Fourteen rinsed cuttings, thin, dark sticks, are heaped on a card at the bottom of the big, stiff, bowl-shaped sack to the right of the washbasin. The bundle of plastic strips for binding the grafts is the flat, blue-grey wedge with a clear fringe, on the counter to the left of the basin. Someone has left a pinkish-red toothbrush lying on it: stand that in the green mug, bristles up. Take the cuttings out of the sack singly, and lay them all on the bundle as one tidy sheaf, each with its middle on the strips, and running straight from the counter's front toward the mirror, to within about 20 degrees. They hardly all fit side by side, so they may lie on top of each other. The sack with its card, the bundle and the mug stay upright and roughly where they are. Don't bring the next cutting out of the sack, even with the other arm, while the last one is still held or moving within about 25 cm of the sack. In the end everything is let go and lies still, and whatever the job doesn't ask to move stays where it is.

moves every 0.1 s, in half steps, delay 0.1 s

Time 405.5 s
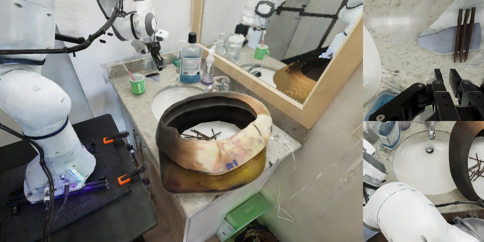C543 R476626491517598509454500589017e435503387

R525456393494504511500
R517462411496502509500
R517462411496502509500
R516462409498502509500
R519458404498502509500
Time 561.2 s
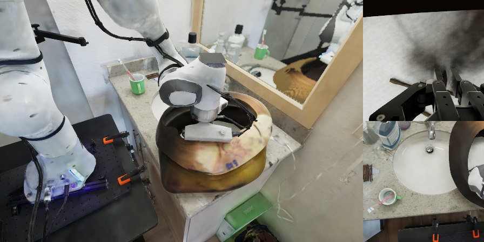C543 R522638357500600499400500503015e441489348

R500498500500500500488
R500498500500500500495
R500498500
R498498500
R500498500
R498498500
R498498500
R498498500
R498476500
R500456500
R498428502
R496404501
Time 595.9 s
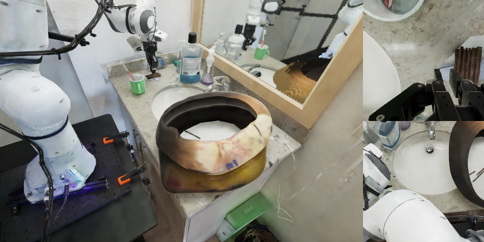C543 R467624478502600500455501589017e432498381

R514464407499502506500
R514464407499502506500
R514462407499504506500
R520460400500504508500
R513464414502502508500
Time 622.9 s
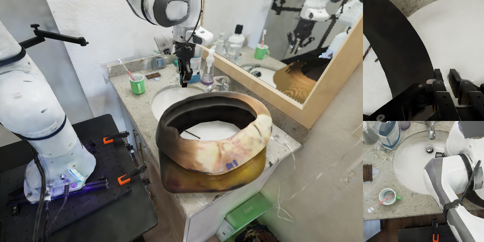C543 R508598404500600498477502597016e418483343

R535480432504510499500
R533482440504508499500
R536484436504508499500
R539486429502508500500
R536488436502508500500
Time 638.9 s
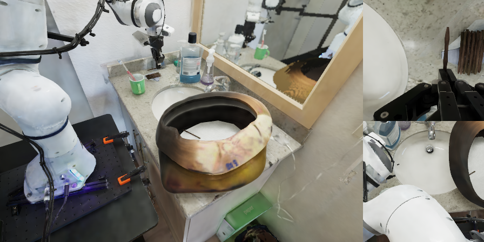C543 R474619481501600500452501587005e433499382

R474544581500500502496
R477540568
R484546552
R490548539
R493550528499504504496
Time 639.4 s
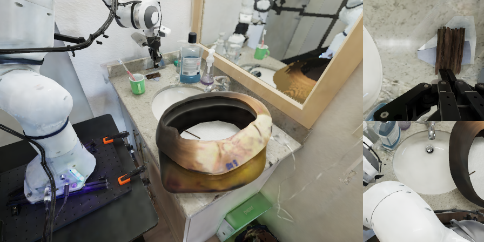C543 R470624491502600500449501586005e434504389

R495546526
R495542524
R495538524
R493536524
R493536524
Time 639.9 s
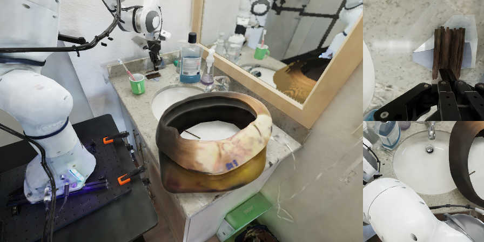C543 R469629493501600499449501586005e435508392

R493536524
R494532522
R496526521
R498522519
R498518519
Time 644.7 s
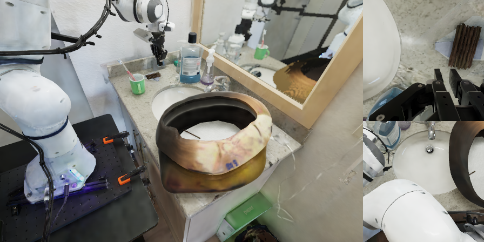C543 R476616483502600499438502578017e434500383

R515474413503470505500
R508478439505478505500
R508476441507478505500
R510474441507474505500
R517472431507470505500
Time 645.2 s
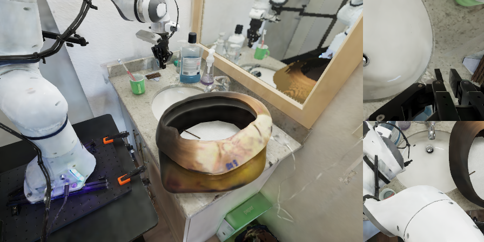C543 R481612468501600497425503566017e432494373

R514476448507478503500
R515474446509478502500
R515474442509476502500
R519472433509472502500
R516476450509478502500
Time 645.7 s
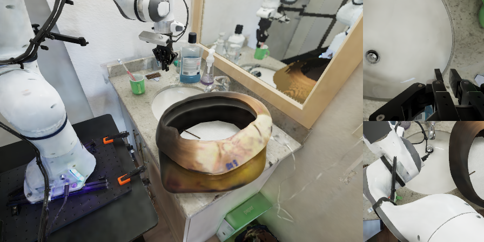C543 R486608454501600496414502551017e429489365

R520474447509478502500
R523474444509476502500
R527472433509472502500
R522474449509480502500
R522472447506478501500
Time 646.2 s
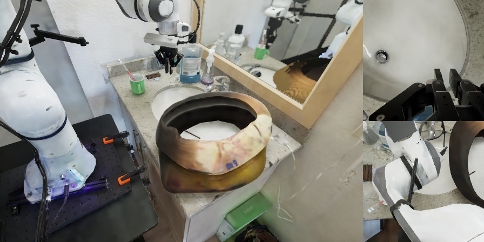C543 R491605441500600497407501536017e426486357

R523470442506476501500
R525468434507472503500
R520472449507478503500
R520472447507478503500
R521470443507476503500
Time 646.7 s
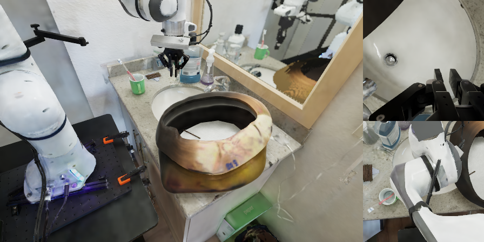C543 R497601428501600497402502520017e422484351

R518474449505478503500
R523472440507474503500
R526470438507472503500
R523472444507474503500
R526472440507472503500
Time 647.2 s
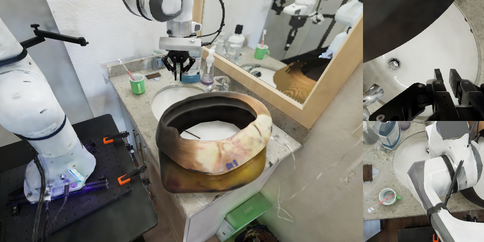C543 R502598415501600497400501503017e418483345

R528474437507468503500
R526476446506472501500
R529478441506470501500
R532478436504466501500
R529480443504470499500
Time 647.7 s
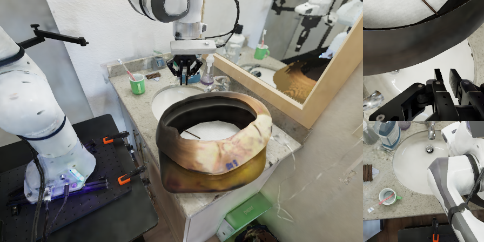C543 R507595401500600498401499483017e415483341

R534482436504466499500
R537484429504462499500
R532486438502466498500
R535496434502466498500
R537504431502464498500
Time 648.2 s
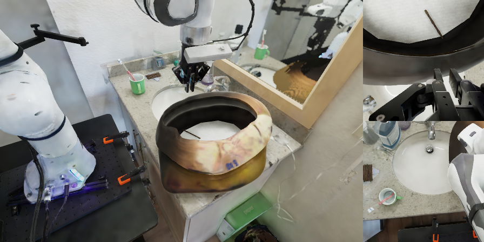C543 R512594388499600499407498462017e414482337

R533506442502468498500
R536524446501474496500
R537536454501480496500
R537544462501482494500
R536536476501488494500
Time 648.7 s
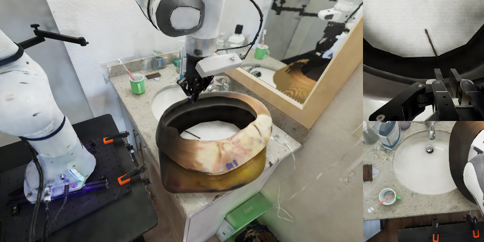C543 R515597376498600499416498446017e415483336

R536536485501492494500
R534532489501496496500
R535532491
R533528491
R533524493501498494500
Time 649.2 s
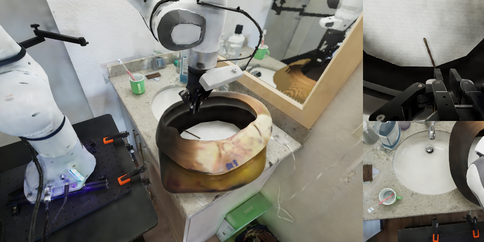C543 R516604372497600499418497442017e418483337

R532522496503498493500
R530520496503500493500
R530518496
R530518496
R529512500
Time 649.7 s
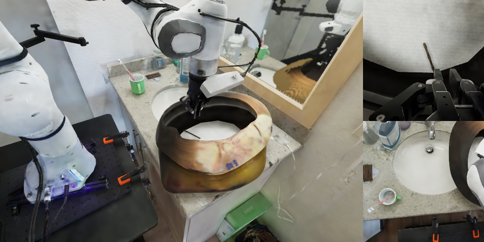C543 R517608370498600499419498442017e420483338

R527508503
R527504505
R527502505
R527502505
R527502505
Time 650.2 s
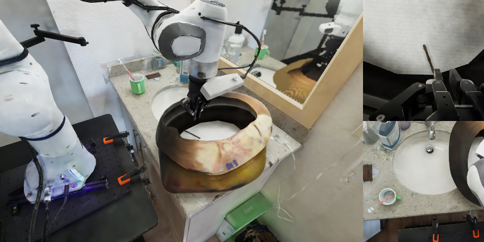C543 R518609370498600499419498441017e421483338

R521502504
R517500505
R511498506
R509496506
R505498505
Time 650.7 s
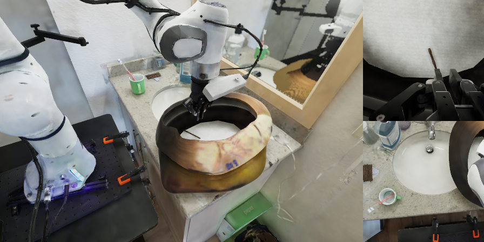C543 R520609370501600500419500442017e422483339

hold
hold
hold
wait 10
R502522498500484502500
R505546497500468502500
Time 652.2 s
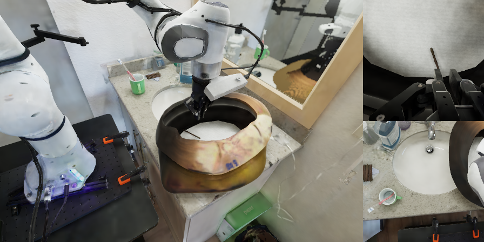C543 R521609370500600500419500441017e424484340

R509570494498458500505
R517586494500452498505
R516596499500456498505
R513594502500462498500
R511576502499474496500
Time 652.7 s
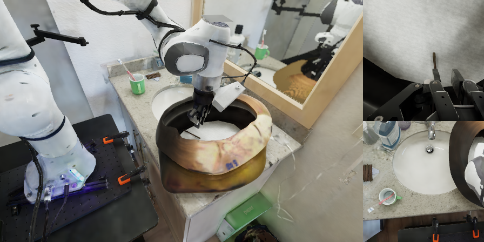C543 R522621370498600500437499422022e431485344

R507564505499484496500
R504552509501492496500
R500544512501496496500
R500532510
R500528508
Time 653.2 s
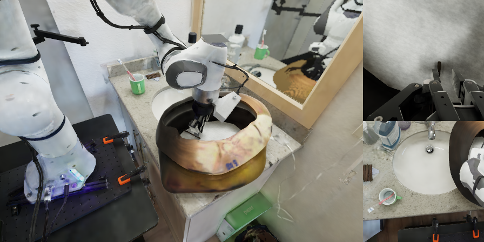C543 R522631370498600499444498417023e438488349

R499526506
R499526506
R499524506
R497522505
R497520505
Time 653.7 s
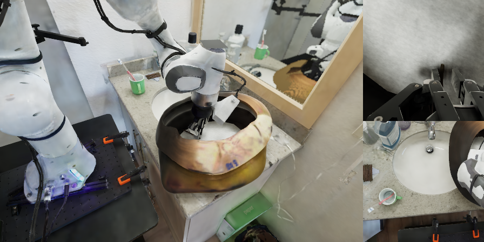C543 R522635371498600499444498417023e441490351

R499520504
R498518502
R498516502
R498512502
R498508502
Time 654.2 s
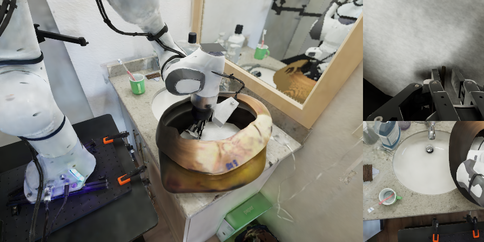C543 R522637371498600499444498417023e442490352

R498506502
R499506504
R496506503
R496504499
R497502496
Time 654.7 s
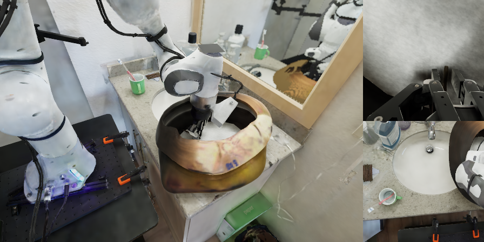C543 R522638372500600500444500417023e442491352

R497502496
R495502497
R495502497500500500478
R495502497500500500478
R495502497500500500481
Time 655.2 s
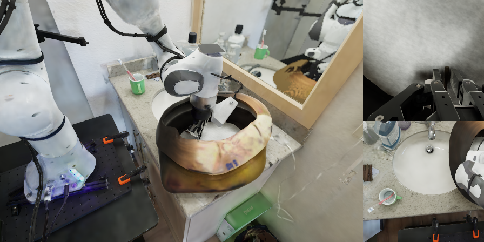C543 R523638372500600500444500417015e442491352

R495502495500500502491
R495502497
R495502497
R495502497
R495502497
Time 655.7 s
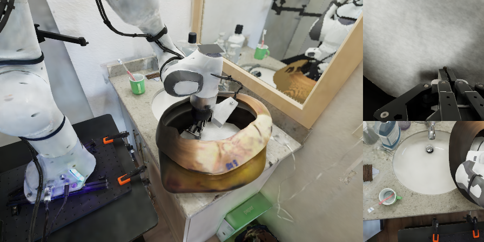C543 R523638372500600500444501417005e442490352

R493502497
R493502497
R493502497
R495482495
R495462495
R498442488
R501422484
R505402476498510500496
R508390468496522501496
R509386465496536501496
R511386465496546501496
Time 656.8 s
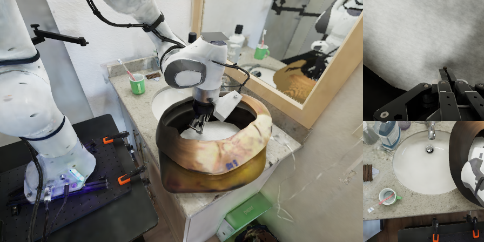C543 R523627370500600502440501420005e436487347

R511394465496550501496
R511400465494552501496
R509426472494538501496
R506450480494524501496
R503470485492512502496
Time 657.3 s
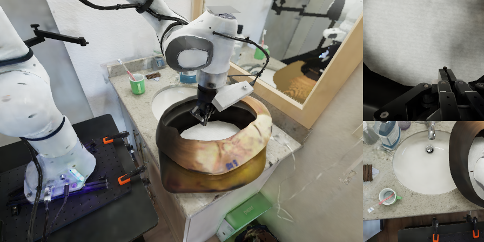C543 R525612366501600503422502438005e427484341

R503480487492508502496
R503482487492506502496
R503482487492506502496
R504482491494504501496
R503486495
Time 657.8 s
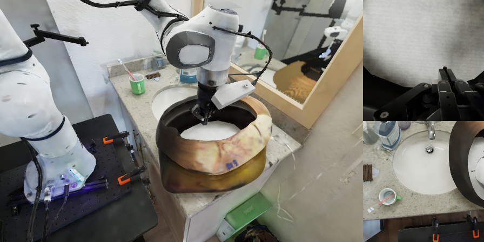C543 R525611364500600501419500441005e426484340

R502492500
hold
hold
hold
hold
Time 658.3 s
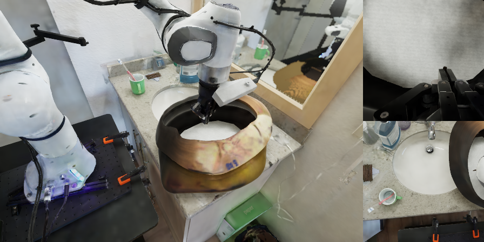C543 R525609364500600500419500442005e425484339

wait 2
R507466486500512500496
R515432472500524500496
R506412489500536500496
R494406511502542498496
R474434544502540498496
